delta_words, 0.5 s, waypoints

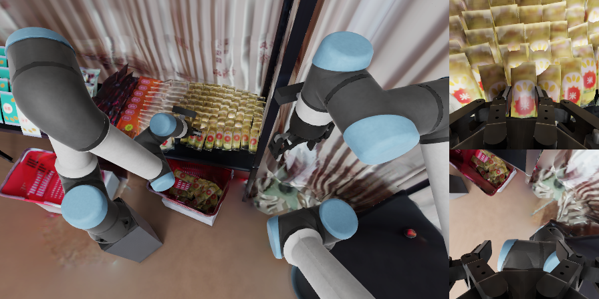R 185 521 294, 1 100 -3, 94 0 33, 85. L -117 889 597, 25 85 47, 93 -8 -36, 31. Camera 1397, 2 87 50, 100 -2 0

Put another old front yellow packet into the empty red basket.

R right 0 tipaway 0 L right 0 open 7
